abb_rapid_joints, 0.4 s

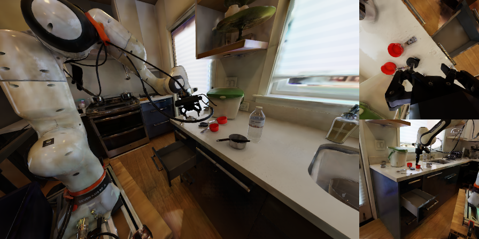R joints -5 6 0 -123 -9 143 -30, 610 -73 87, 21 -14 -97, -49 84 -22, 88. Camera 73 -478 380, 64 65 -41, 68 -73 -9
MoveAbsJ [-5.1,6.1,-0.2,-122.7,-8.7,142.6,-30.1], vmax, fine, tool0;
g_MoveTo 87.8;

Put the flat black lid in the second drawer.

MoveAbsJ [-8.6,20.6,-0.9,-99.3,1.1,128.2,-29.0], vmax, fine, tool0;
g_MoveTo 87.0;
